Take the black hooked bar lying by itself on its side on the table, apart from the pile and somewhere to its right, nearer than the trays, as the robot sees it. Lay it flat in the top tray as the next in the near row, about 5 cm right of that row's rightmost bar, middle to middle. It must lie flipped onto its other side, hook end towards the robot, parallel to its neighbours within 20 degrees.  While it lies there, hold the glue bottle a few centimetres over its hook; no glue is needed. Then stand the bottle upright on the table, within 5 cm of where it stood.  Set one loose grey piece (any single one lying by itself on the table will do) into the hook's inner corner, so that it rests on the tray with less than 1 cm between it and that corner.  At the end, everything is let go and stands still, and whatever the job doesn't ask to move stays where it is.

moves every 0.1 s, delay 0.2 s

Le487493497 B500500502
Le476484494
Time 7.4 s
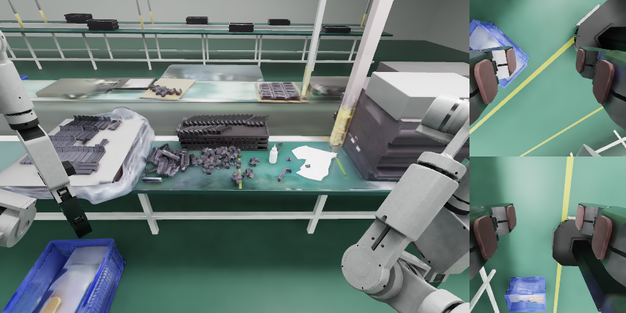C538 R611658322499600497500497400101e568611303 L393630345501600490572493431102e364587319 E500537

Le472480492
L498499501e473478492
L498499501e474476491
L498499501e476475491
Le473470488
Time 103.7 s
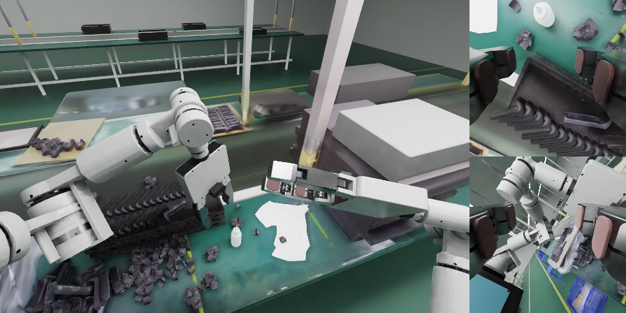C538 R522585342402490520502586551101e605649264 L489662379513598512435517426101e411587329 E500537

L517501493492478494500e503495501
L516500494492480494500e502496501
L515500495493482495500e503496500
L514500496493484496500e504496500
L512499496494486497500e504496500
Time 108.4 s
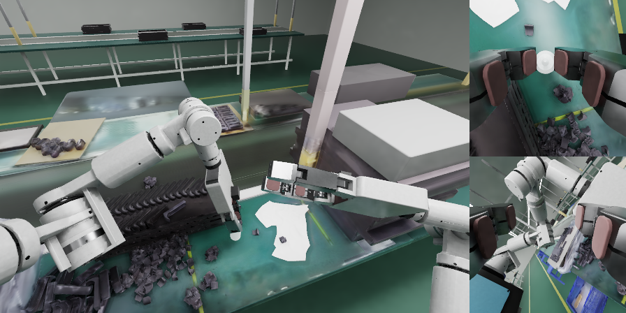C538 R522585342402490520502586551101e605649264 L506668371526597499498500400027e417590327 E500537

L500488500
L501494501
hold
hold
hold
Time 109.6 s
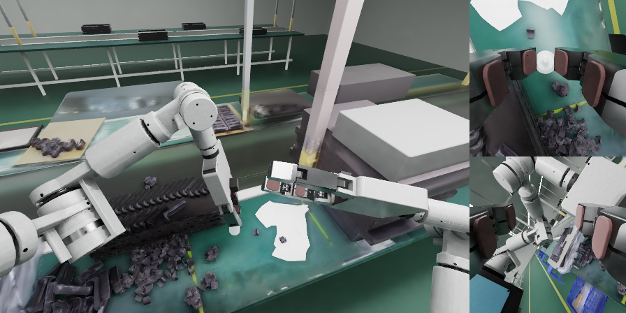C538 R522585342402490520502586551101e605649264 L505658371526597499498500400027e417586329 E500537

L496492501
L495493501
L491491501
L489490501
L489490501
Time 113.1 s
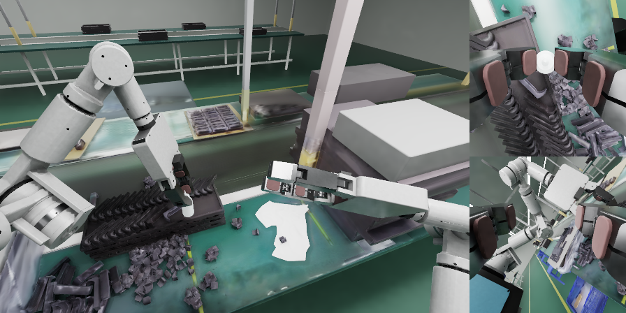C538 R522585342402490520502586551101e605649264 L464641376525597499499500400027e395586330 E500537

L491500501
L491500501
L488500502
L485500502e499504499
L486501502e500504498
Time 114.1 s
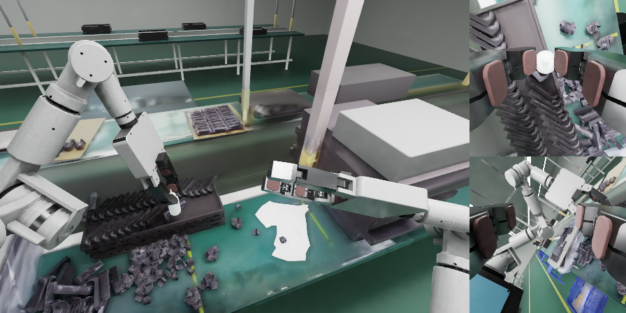C538 R522585342402490520502586551101e605649264 L453641378526597499498500400027e391588329 E500537

L492501501e502502499
L493501501e503502499
L495501501
L495500501
L495500500
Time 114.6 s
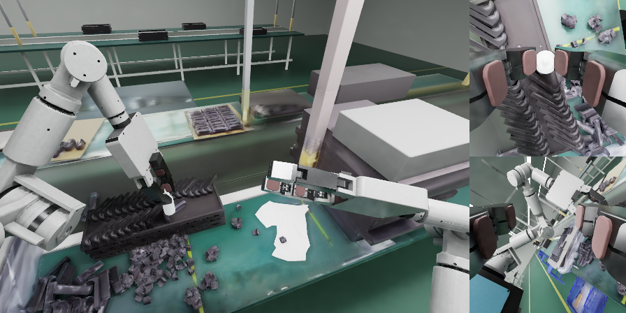C538 R522585342402490520502586551101e605649264 L448642379526597499499500400027e389589329 E500537

L495500500
L495500501
L496500501
L497500500e505502500
L497501500e505502500
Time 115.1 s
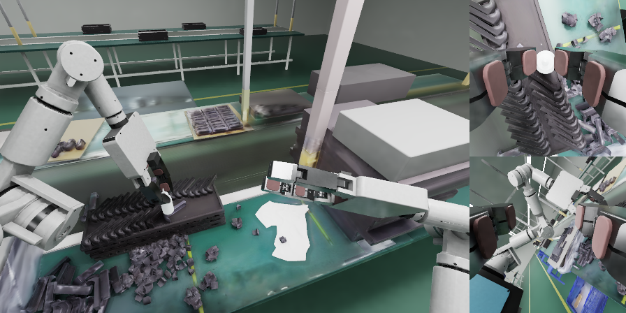C538 R522585342402490520502586551101e605649264 L447641379526597500498500400027e388590328 E500537

L499501500
hold
L498500500
L497500500
L497500501
L498500501
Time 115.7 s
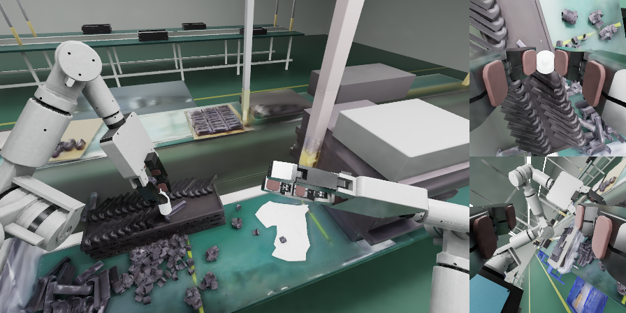C538 R522585342402490520502586551101e605649264 L445642379526597499498500400027e389590328 E500537

L498500500
L498500500
L497500500e505501500
L497500500e506501500
hold
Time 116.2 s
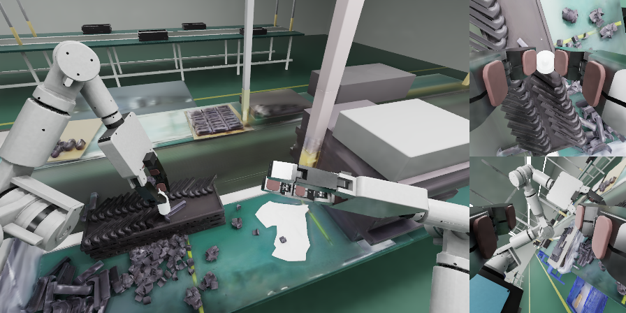C538 R522585342402490520502586551101e605649264 L443642380526597500499500400027e388590328 E500537

hold
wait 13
L506499500
L512498499
L514498498
L514498498
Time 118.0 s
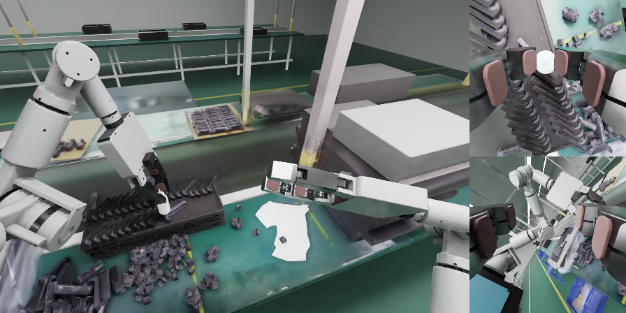C538 R522585342402490520502586551101e605649264 L444642380526597499498500400027e390591328 E500537

L515497498
L514497498
L514498498
L514499498
L514499498
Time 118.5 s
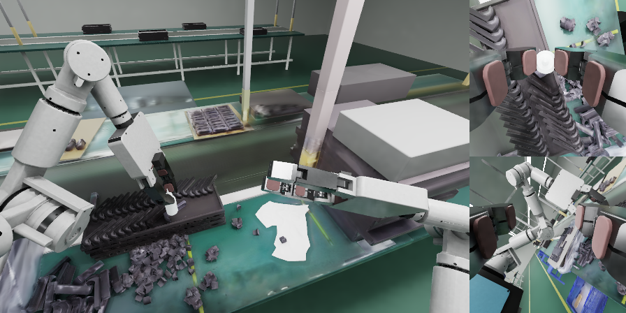C538 R522585342402490520502586551101e605649264 L451641378526597499498500400027e395591328 E500537

L514498498
L515498498
L514498499
L514499498
L514499498
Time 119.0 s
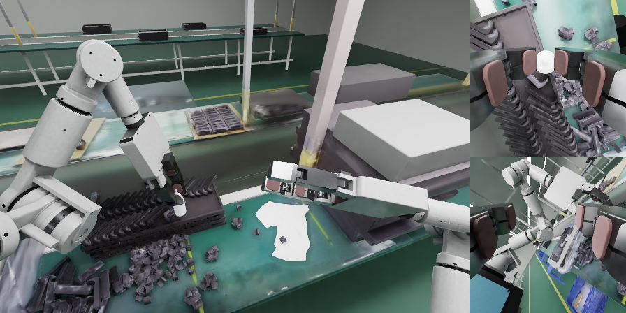C538 R522585342402490520502586551101e605649264 L459641377526597499498500400027e399590329 E500537

L515499498
L514499498
L514499498
L514500499
L514500499
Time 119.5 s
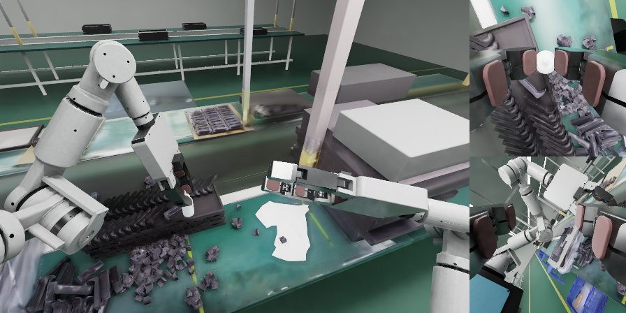C538 R522585342402490520502586551101e605649264 L466640376526597499498500400027e404589329 E500537

L514500498e502493502
L514500498e501492502
L514500498
L514501498
L514501498
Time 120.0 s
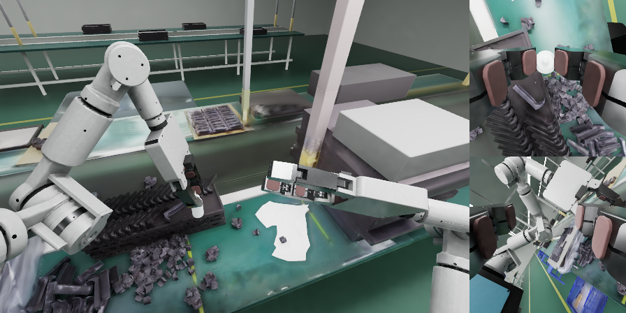C538 R522585342402490520502586551101e605649264 L474641375526596499498500400027e407588329 E500537

L514501498
L514502498e502493502
L514503498e501492502
L512502499
L513502499
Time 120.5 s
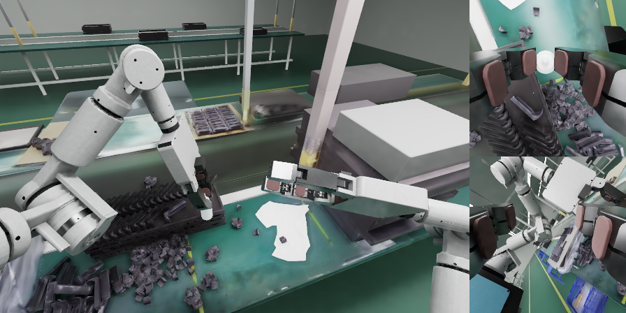C538 R522585342402490520502586551101e605649264 L482641374526596499498500400027e410587329 E500537

L514502498
L513503498
L513505498e502493502
L513506498e501492502
L511505499500501501500
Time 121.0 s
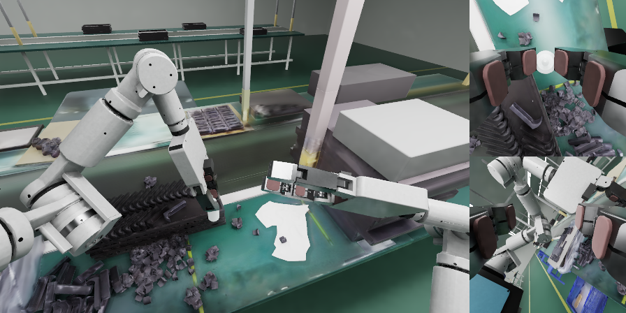C538 R522585342402490520502586551101e605649264 L488643373526596499498500400027e413586329 E500537

L512505499
L513504499
L512506499
L511508498e500497501
L511509498e499497501
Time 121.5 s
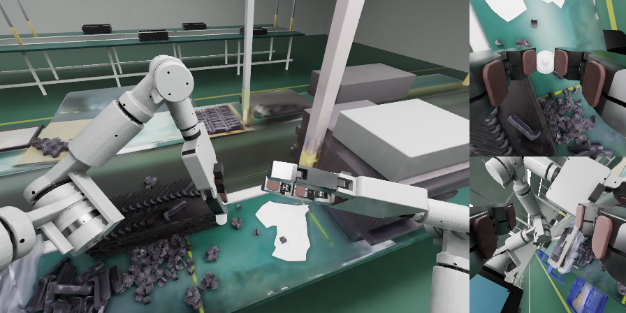C538 R522585342402490520502586551101e605649264 L494646372526597499497500400027e415584329 E500537

L510509499
L510509499
L510508499
L509510499
L507512499e498499501
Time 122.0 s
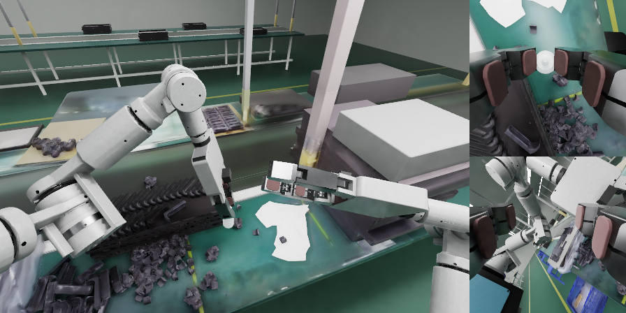C538 R522585342402490520502586551101e605649264 L500651372526597499497500400027e416584329 E500537

L507513499e496499501
L505512500
L506512500
L506512500
L504513499
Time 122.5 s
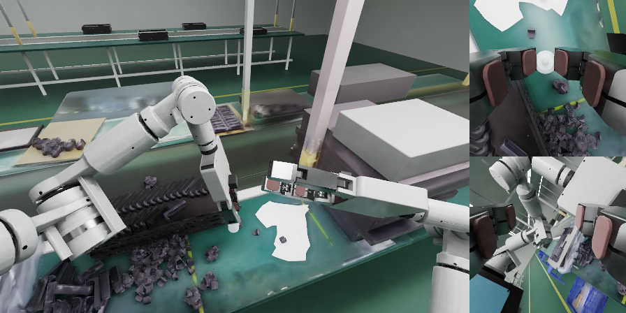C538 R522585342402490520502586551101e605649264 L504657371526597499497500400027e417585329 E500537

L502513499
L502514500
L502514500
L501514500
L502514500
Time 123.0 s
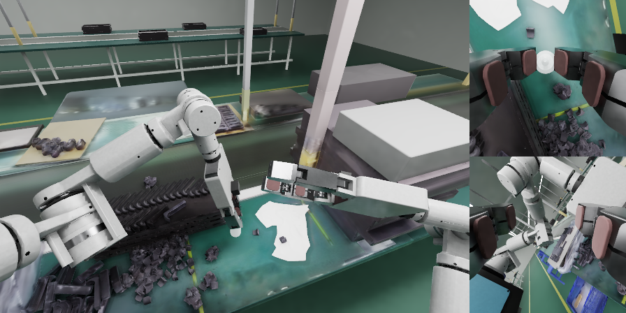C538 R522585342402490520502586551101e605649264 L506664371526597499498500400027e418588328 E500537

L501514500
L500514499
L500514499
L500514499
L500514500
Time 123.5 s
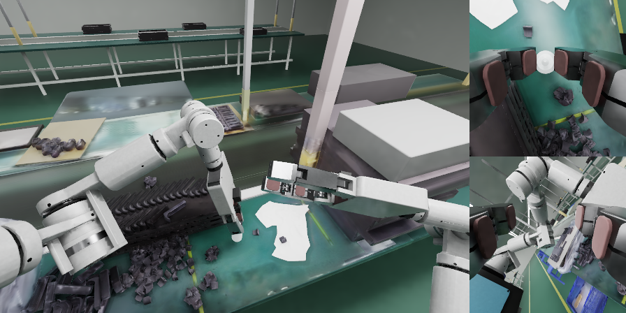C538 R522585342402490520502586551101e605649264 L507671371526597499497500400027e418592326 E500537

L499509500
L499506500
L500506500
L500507500
L500508500
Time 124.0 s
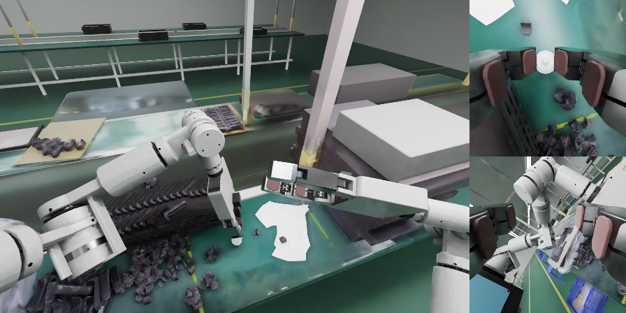C538 R522585342402490520502586551101e605649264 L507676371526597499497500400027e417595326 E500537

L500506500
L500503499
L500501500500500500532
L499500500500500500532
L499500500500500500509
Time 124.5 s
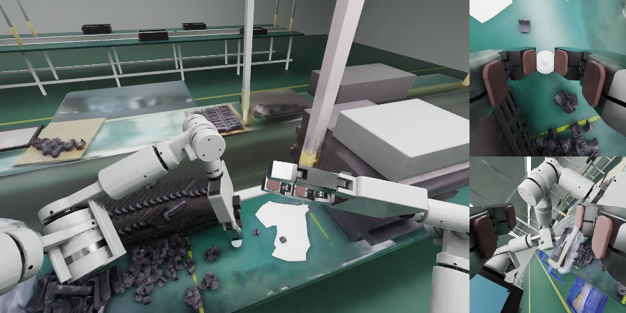C538 R522585342402490520502586551101e605649264 L507679371526597499497500400037e417596325 E500537

hold
L500494500
L500488500
L500491500
L500491501
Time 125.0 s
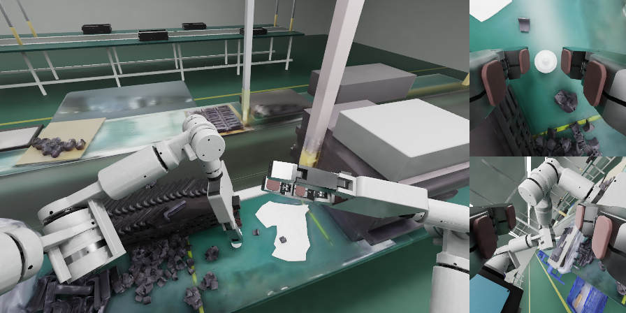C538 R522585342402490520502586551101e605649264 L507679371525597499497499400056e417596325 E500537

L500487501500500500506
L500485501
L500486500
L500486500500500500540
L500485501500500500540
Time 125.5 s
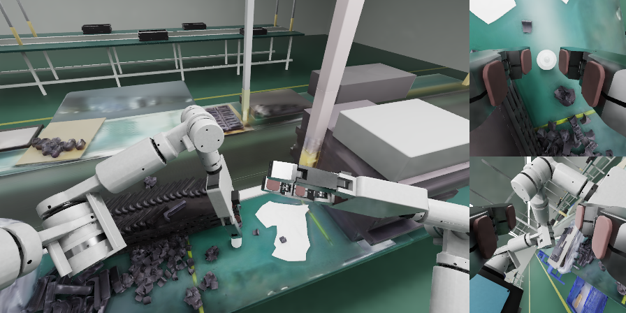C538 R522585342402490520502586551101e605649264 L506673371525597499497499400055e417593326 E500537

L500485501500500500523
L500486501500500500507
L501485500
L501485500
L500492500
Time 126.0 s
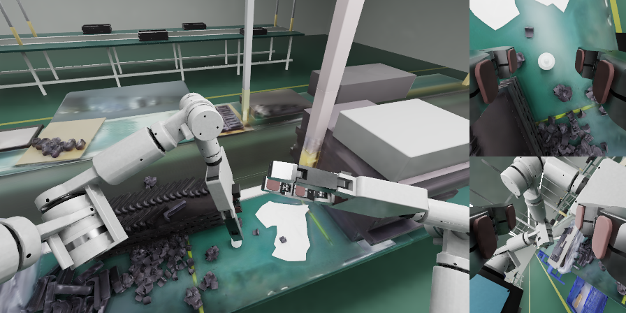C538 R522585342402490520502586551101e605649264 L507665371525597499497500400100e418589327 E500537

L500497501
hold
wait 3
L499500500500499500500e499501500
L498501498500497501500e499503499
L497503496499495501500e500504499
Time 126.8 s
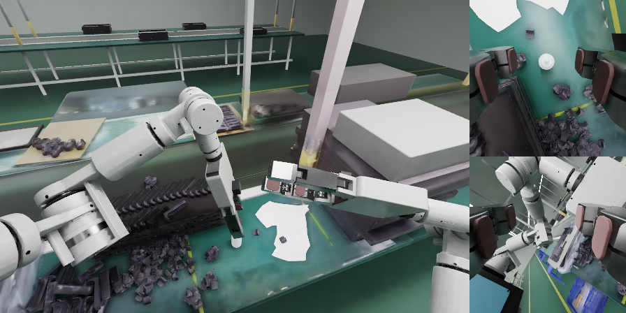C538 R522585342402490520502586551101e605649264 L507662371525597499497500400100e419587328 E500537

L495504493498493501500e500507498
L493506491497491502500e500508497
L492507490497489503500e501509497
L491507489497488503500e501511496
L489508488496486503500e500513495
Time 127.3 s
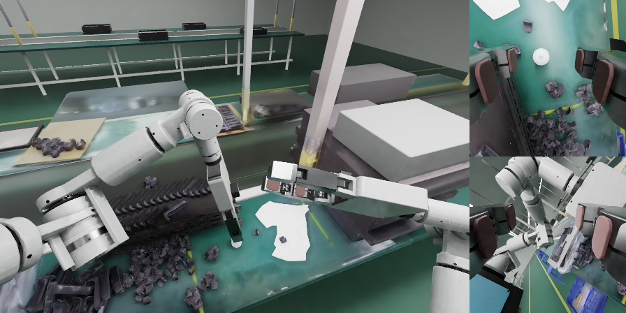C538 R522585342402490520502586551101e605649264 L504664368523597499511496401100e419590327 E500537

L488509487496484503500e500514495
L487509486497482503500e499516494
L486509485497481504500e500516493
L486508485496481504500e501516493
L485508485497480504500e501517492
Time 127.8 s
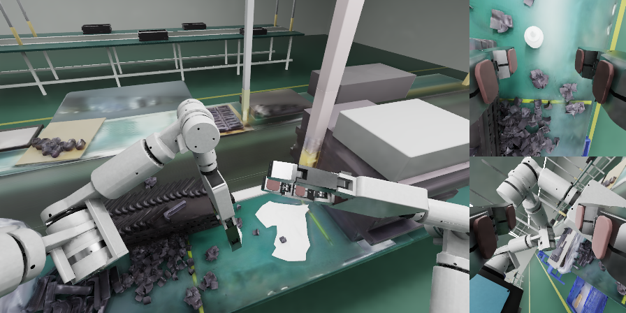C538 R522585342402490520502586551101e605649264 L498668362517599498541492409100e419597324 E500537

L484508484497478504500e500518491
L484507484498478503500e499518491
L484506485498478503500e499518490
L484507485498477503500e500517490
L483506486498477503500e500517490
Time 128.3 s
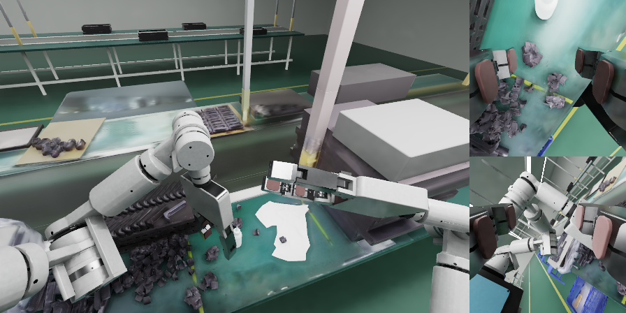C538 R522585342402490520502586551101e605649264 L489672354510600499574492433100e419606320 E500537

L483505486499478503500e500516490
L484505486499477503500e500516489
L485505487499478502500e500515489
L485504487499480502500e499515490
L486503488500481502500e500513490
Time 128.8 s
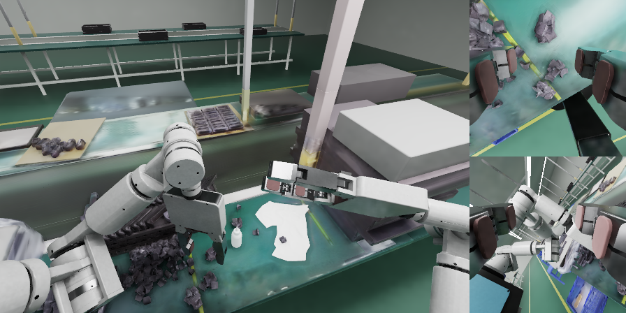C538 R522585342402490520502586551101e605649264 L479675348504600499596496472100e419614315 E500537

L486503489500482501500e499512491
L488503490500484501500e499511491
L489502491500486501500e500509493
L491501492499488501500e501507494
L493501494499490501500e501505495
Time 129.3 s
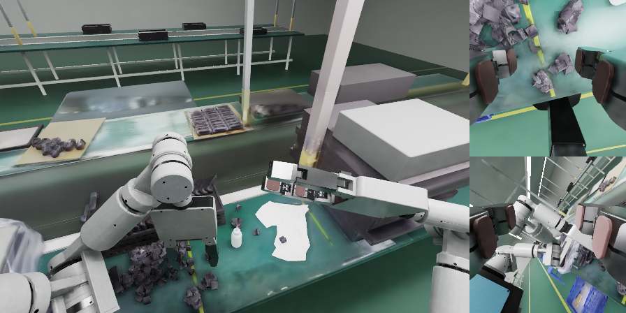C538 R522585342402490520502586551101e605649264 L472676342501600500600499505100e419620310 E500537

L495501496500493500500e500504496
L497501497500496500500e499503497
Le500501499
hold
hold
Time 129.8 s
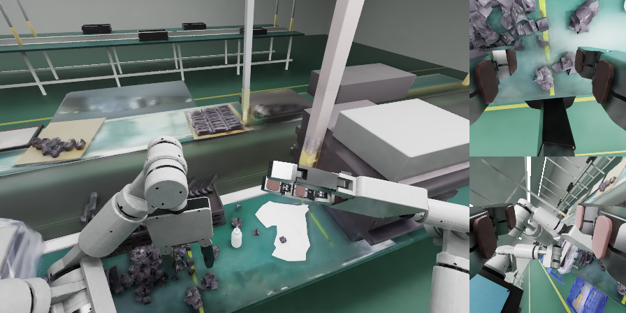C538 R522585342402490520502586551101e605649264 L469677340500600499598500518100e419623308 E500537

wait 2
L498501503500499500460
L497503505501498500460
L498502503501498500489
L498503503500498500488e488495507
L497503504e486494509
L495502505
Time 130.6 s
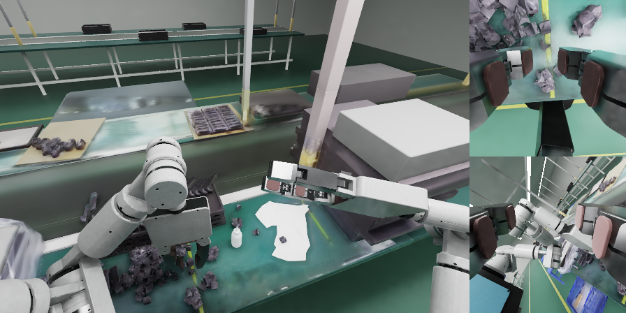C538 R522585342402490520502586551101e605649264 L468678341500600500598500521046e418623308 E500537

L498503502
L499504501
L500505500
L500504500500499500506e492497504
L500504500e491497504
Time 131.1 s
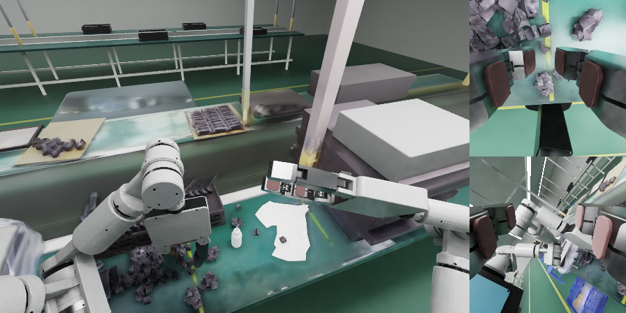C538 R522585342402490520502586551101e605649264 L468680342500600500598500522043e414622310 E500537

L498503502
L499502500
L500502500500500500506
L500503500
L500502500
